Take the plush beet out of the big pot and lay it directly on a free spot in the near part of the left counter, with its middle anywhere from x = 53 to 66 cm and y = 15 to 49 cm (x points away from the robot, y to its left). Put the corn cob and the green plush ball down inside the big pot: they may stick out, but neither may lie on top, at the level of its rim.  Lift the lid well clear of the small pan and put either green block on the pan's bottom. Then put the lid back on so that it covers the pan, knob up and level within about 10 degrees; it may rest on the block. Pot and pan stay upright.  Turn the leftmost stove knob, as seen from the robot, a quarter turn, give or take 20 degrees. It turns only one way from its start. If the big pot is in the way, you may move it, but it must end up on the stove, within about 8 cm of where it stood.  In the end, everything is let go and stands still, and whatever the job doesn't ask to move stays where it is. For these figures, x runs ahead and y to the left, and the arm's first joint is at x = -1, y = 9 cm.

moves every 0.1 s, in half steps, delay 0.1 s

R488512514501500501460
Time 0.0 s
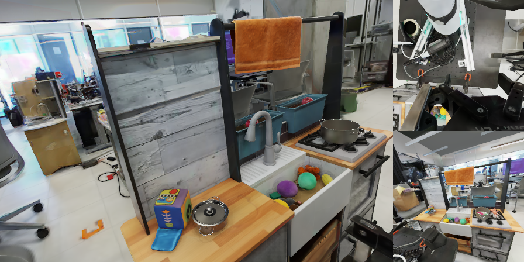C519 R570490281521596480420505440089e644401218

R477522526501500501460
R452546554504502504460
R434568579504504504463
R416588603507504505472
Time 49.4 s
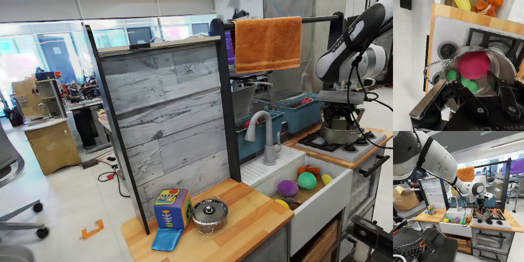C519 R631591445502600506429497571055e622478331

R502532511
R502524511
R502516511
R502516509
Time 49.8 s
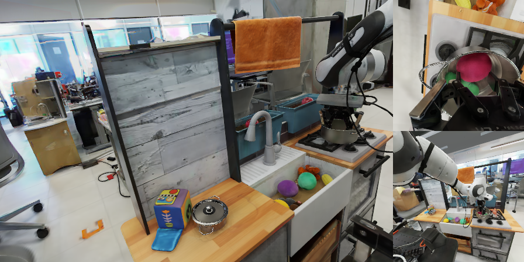C519 R631593445502600506429497571055e623482331

R504514507
R504514507
R504510507
R503510506
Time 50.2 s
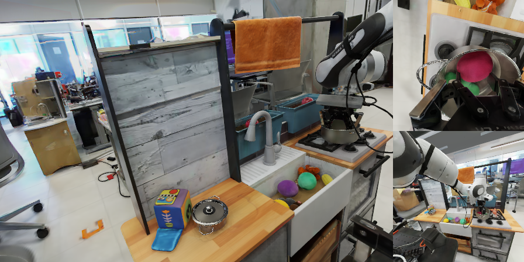C519 R631594446501600506430497571055e624484330

R501508504
R498506504
R498506504
R498506504
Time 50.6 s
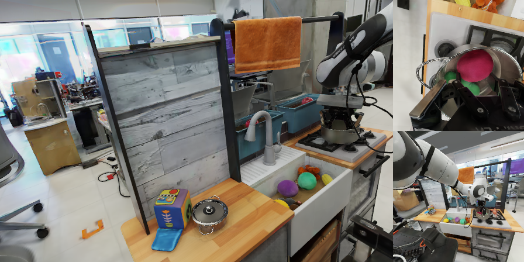C519 R632594446501600506430496571054e624485330

R498506504503500500460
R498506504503500500460
R498506504503500500460
R497500508503498500460
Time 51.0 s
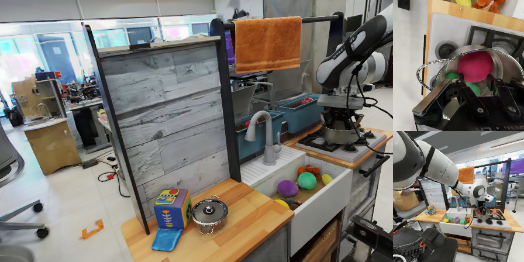C519 R632595445501600506430497571044e624486330

R497500508503498500460
R498500507503498500460
R497500506
R498500504
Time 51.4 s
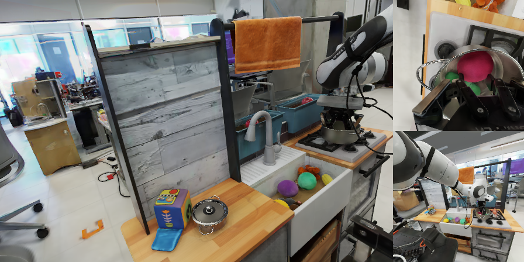C519 R632595446501600506430496571044e624486330

R498500504
R498500504
R498500504
R498500504
R498500504
R498500504
R498500504
R498500504
R498500504
R498500504
R498480504
R497460503
R497424503
R497390497
R498366491
R495354486
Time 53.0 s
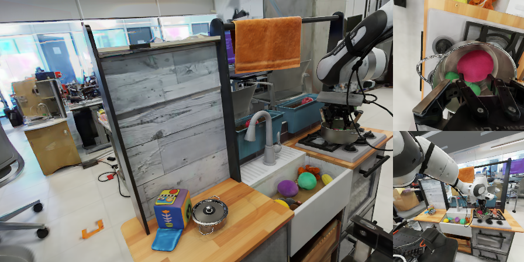C519 R632590448500600509431494572044e624482330

R494372476494496500490
R496396469493496498490
R496432463490496498490
R499456463492494497490
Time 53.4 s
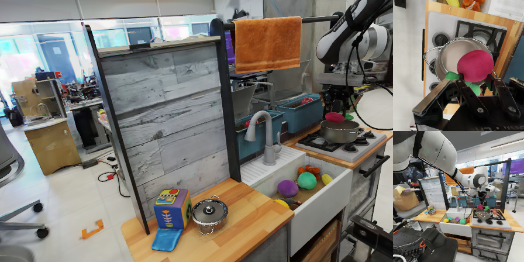C519 R632575450500599510431492572044e623470331

R502472466492494497490
R503476470494494497490
R503474476494494497490
R502470479494494497490
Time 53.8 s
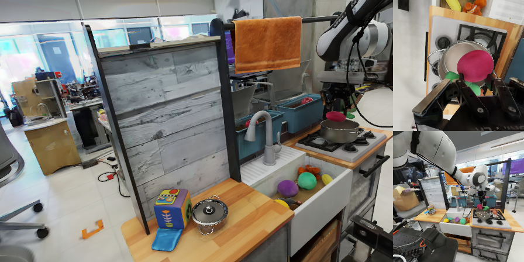C519 R631574448499600508431494572044e623466331

R502470482497496497490
R504478480
R505492479
R508506482
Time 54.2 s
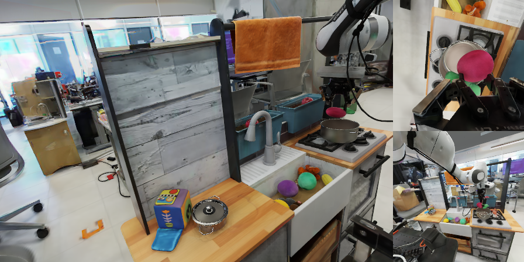C519 R631569448500600509429494571044e622462330

R508514488
R504514496
R503508503
R500502508
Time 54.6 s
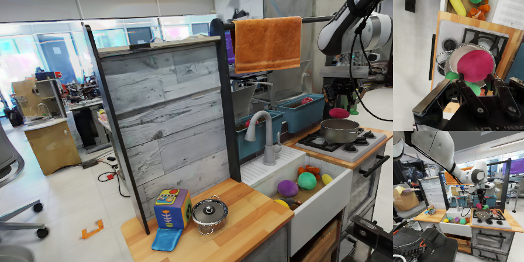C519 R632570445501600506430496571044e621460330

R499500511
R499500511
R498502510
R498502507
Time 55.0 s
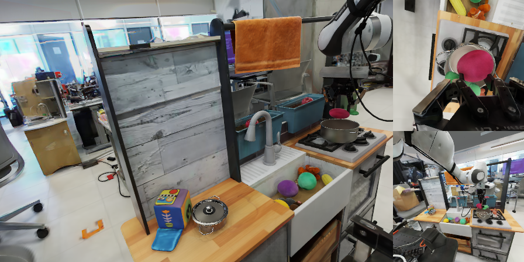C519 R632570445501600506430496571044e621460330

R498502507
R500502506
R500502506
R500502506
R501504504
R500504503
R501504501
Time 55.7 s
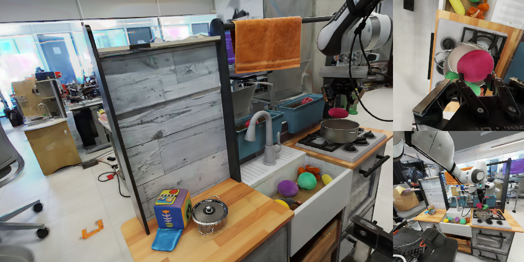C519 R631570446501600507429495571044e621460330

hold
hold
hold
hold
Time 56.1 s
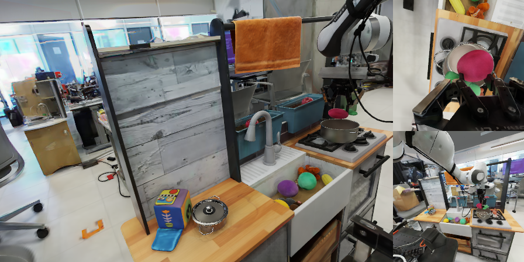C519 R631570446501600507429495571044e621461330

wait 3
R482500486499496501490
R463500474499490501490
R423500445499478501490
R388498418497466500490
R356492388497456500490
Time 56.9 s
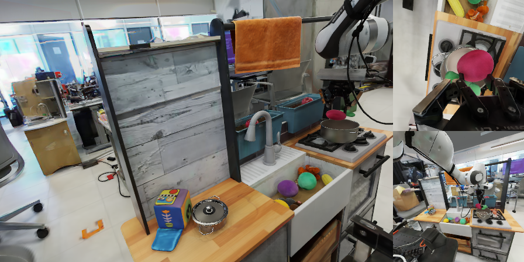C519 R627572445500600508426495567044e619459329

R340484364497452500490
R333478349497448500490
R338474339497446500490
R343474335497446500490
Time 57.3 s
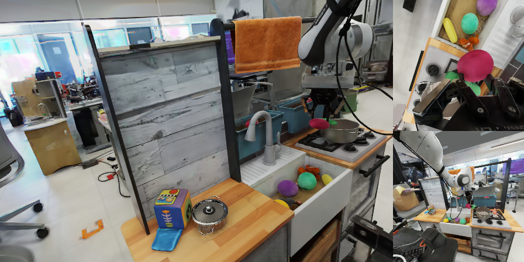C519 R603573432499600508413495549044e610448325

R348474335497446500490
R352476340499446499490
R354478344500446500490
R353478347500446500490
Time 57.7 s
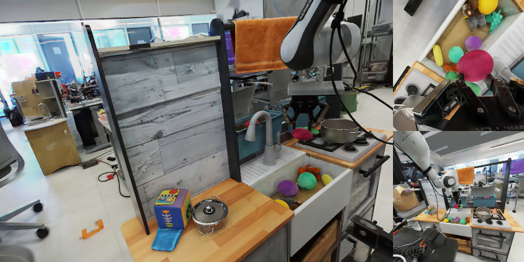C519 R578572414497600506404496526044e601437318

R356478350500446500490
R357478354500446500490
R357478357501444499490
R361482361501446499490
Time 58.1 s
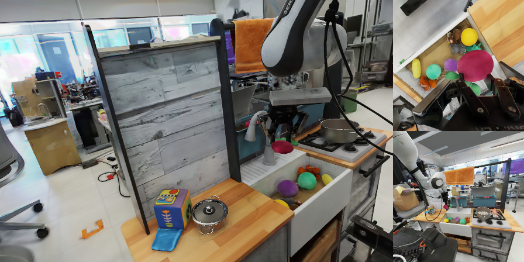C519 R553572395495600504400495501044e593432311

R364486367503446500490
R385522385503448500490
R407554403503450500490
R443586431501458499490
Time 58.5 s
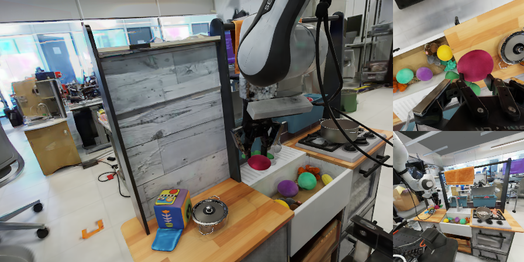C519 R531573377495600503403496476044e586431306

R463608453501466501490
R480616478501476501490
R486612494501484501490
R489594502501488501490
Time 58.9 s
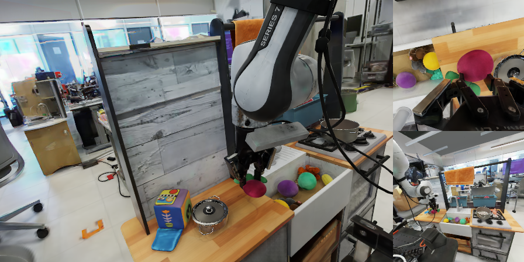C519 R525587369495600502408496462044e581438308

R487576504503492503490
R487556506503494503490
R488546505503494503490
R490526504503494503490
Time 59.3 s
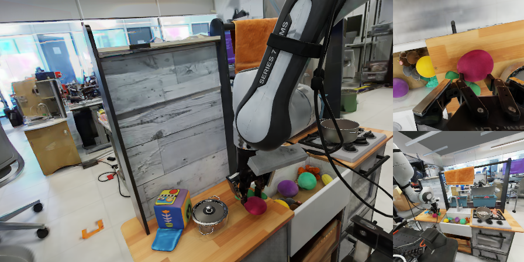C519 R525599369495600502408496461044e578448311

R491514502503494503490
R493504501501494501490
R494498500501494501490
R496498498
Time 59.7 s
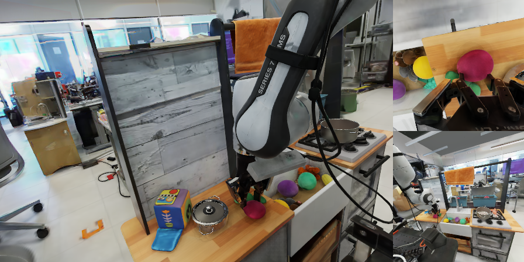C519 R524602370494600502408496460044e578451312

R496498496
R496498496
R496498496
R499498496
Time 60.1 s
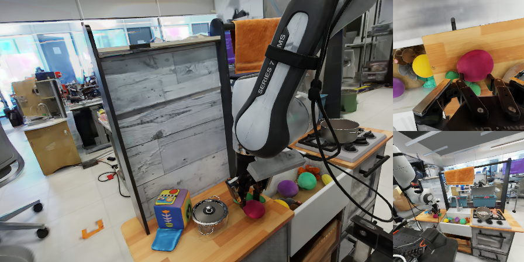C519 R524602370494600502409496458044e578451312

hold
hold
R503500497
R503500497
R503500497
R503500497
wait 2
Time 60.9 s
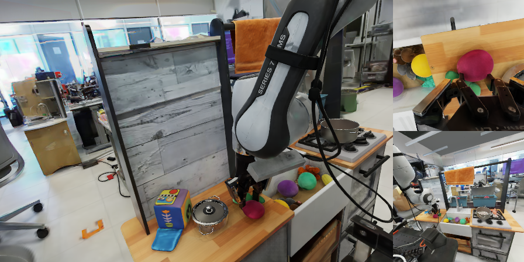C519 R524602370494600503409496458043e578451312

hold
R500498500500500500522
R500498500500500500522
R500498500500500500522
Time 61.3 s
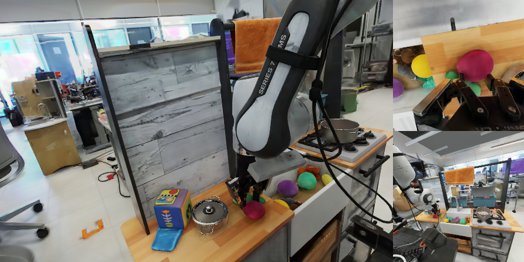C519 R524602370494600503409495458046e578451312

R500498500500500500516
R500498500500500500507
hold
hold
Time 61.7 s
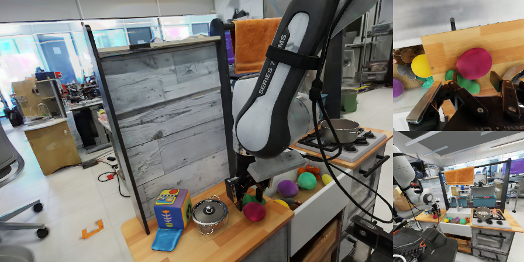C519 R524602370494600503409495458065e578450312

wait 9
R501480499
R501460499
R518444511
R534434520
R574450543497498494500
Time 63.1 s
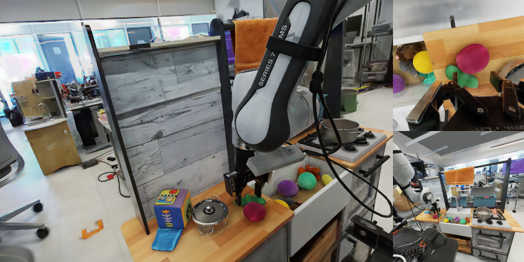C519 R524598371493600504409495458065e579448312

R605470562495496494500
R632488580495494494500
R644500594495494494500
R645506598495492494500
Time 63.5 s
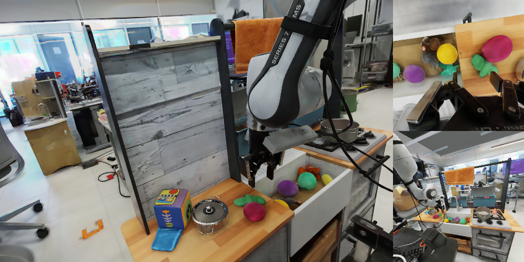C519 R539592382494600504410497456065e587443315

R638504602495492494500
R629504607495492494500
R623508610496492496500
R615516609496492496500
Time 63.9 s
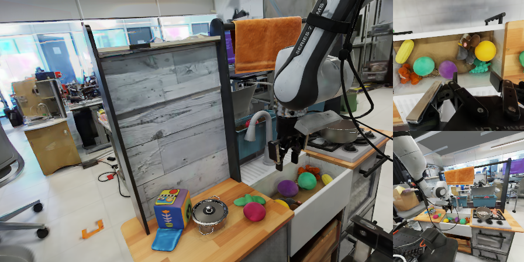C519 R563591397497600502412499453065e599444320

R609522606496494496500
R590526594494494497500
R575526583496494498500
R550524568496496498500
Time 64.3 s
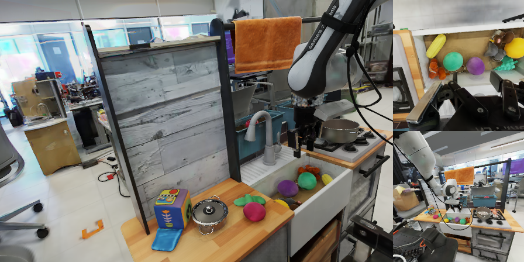C519 R582590410499600501413500451065e608448325

R533524554
R511522536
R497520524
R491520514
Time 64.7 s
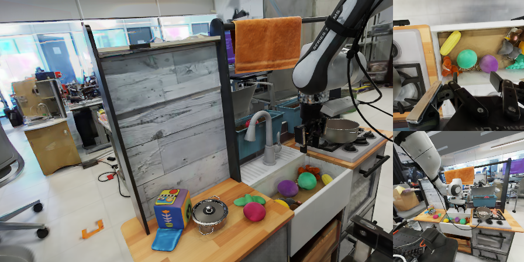C519 R589591417500600501413500450065e612452327

R490518509
R492516510
R492516510
R494514511
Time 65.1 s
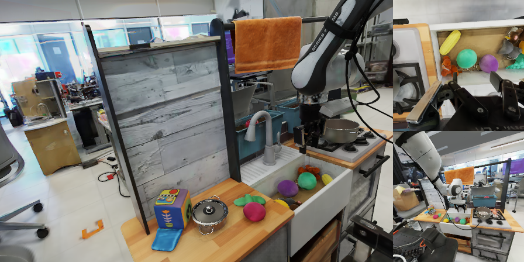C519 R588592417499600500413499450065e611453327

R495510510
R497504508
R497500506
R499496501
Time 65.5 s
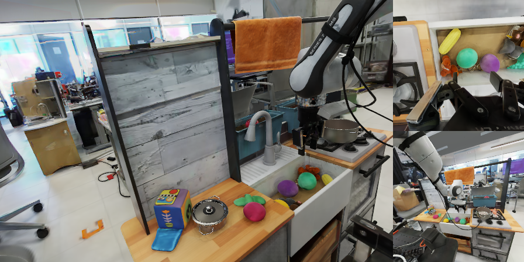C519 R588594418499600499414499450065e611456328

R499496499
R500496497
R503498497
R504498496
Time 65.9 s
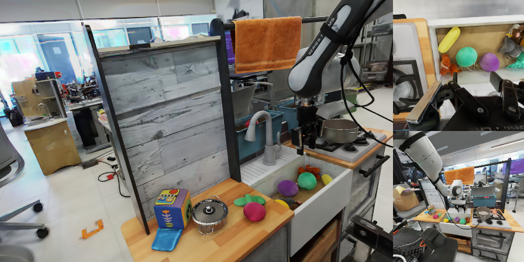C519 R587593419499600500414499449065e611457328

R506498497
R506498497
R504498496
R503498497
R502498496
R500498497
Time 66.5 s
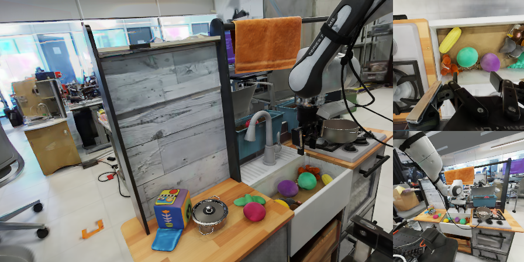C519 R588593419500600500414500449065e611457328

R499498496
R499498496
R499498496
R500498497
R502496496
R501496499
R501496499
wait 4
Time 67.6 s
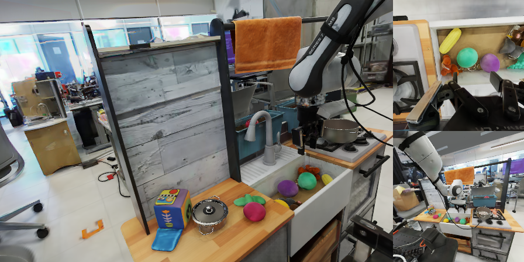C519 R588593418500600499414500449065e611456328

hold
hold
R499522499500500500513
R499542499500500500513
R499574499500500500511
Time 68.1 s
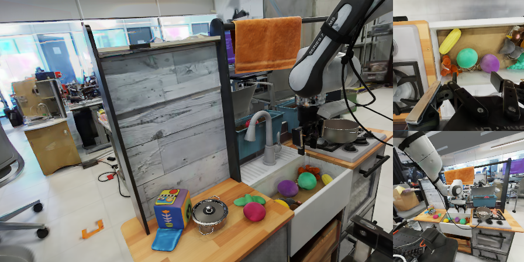C519 R588593418500600499414500449072e611456328

R497602503
R494620511
R493628522507500502500
R493618528507500502500
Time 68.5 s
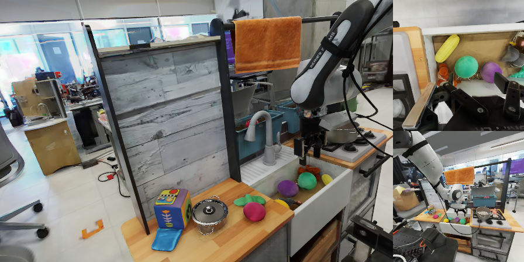C519 R589604414500600496414499449078e610463329

R493604531508500500500
R491588532508498500500
R490576533508498500500
R490568531507498502500
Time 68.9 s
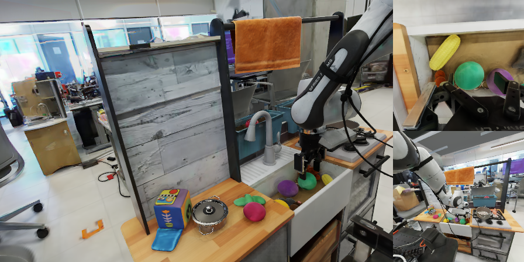C519 R589617414500600497414499450078e610474330

R491564529506498500500
R494550527
R496538522
R496526520
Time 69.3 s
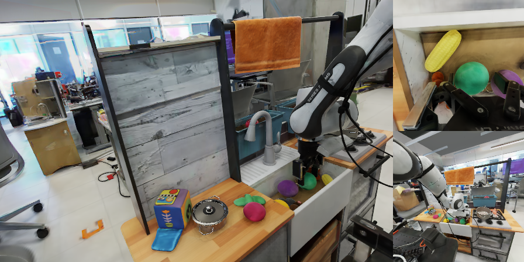C519 R588623415500600498414499450078e610481329

R496520517
R498516515
R499516511
R498514513
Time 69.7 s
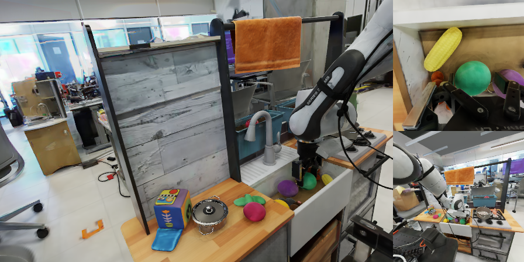C519 R588624416500600499414500450078e609484329

R498508515
R498500515
R498494513
R500494506
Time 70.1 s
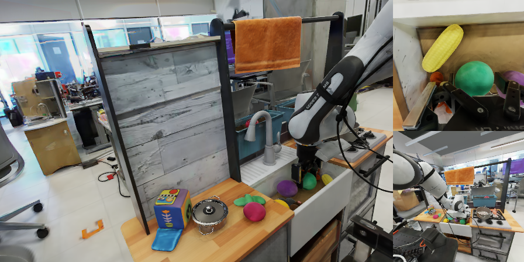C519 R588627417501600499414500449078e609487328

R501494501
hold
R502498496
R500498494
R500498494
R500498494
R500498494
R500498494
R500498494
R502498496
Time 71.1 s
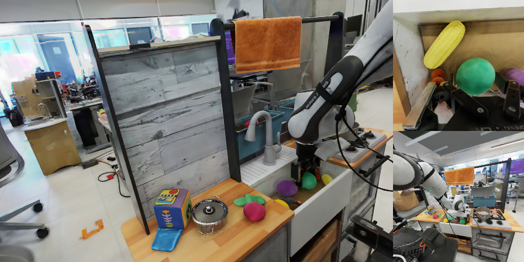C519 R588626418501600500414500449078e609488328

hold
hold
R500496500
R500496500
hold
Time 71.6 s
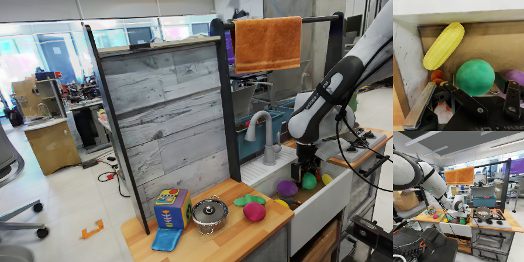C519 R588626418501600499414500449078e609487328

hold
hold
hold
hold
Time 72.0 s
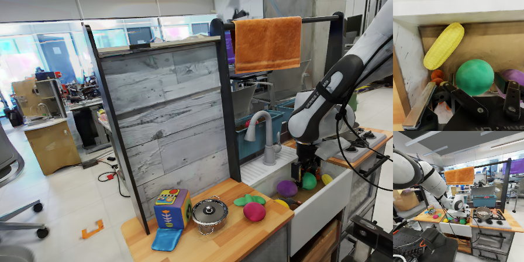C519 R588626417501600499414500449078e609487328

hold
R500500503501502501460
R500500503501502501460
R500500503501500501460
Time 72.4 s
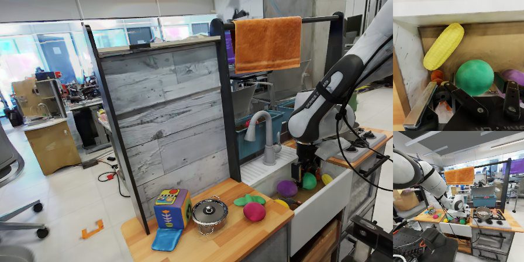C519 R588626417500600499414500449071e609487328

R499500501501500501460
R500502500500500500460
R499502499500500500460
R499502499500500500460
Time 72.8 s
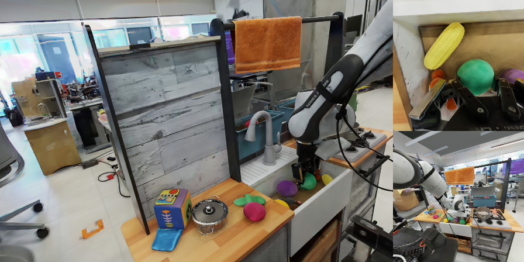C519 R588626418500600500414500449056e609487329

R499502499500500500460
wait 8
R500478500
R500456500
R500416500
R500382500
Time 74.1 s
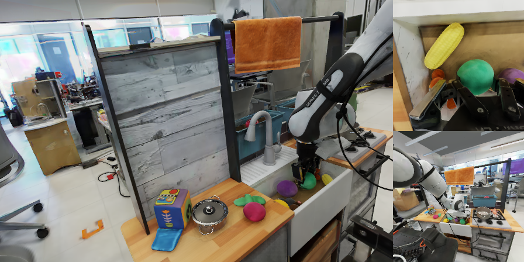C519 R588624418500600500414500449056e609484329

R504358499
R507346496500500500490
R525336501504502504490
R542330511510502508490
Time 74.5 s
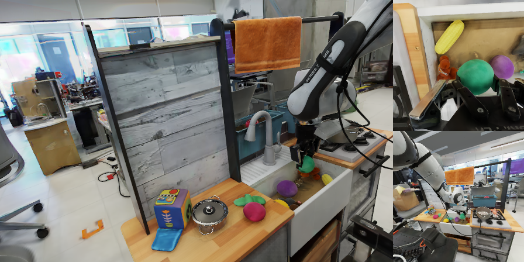C519 R587606421500600502414501449056e610469329

R567326529516500512490
R580326544520500517490
R606362566525498518490
R622396587526498520490
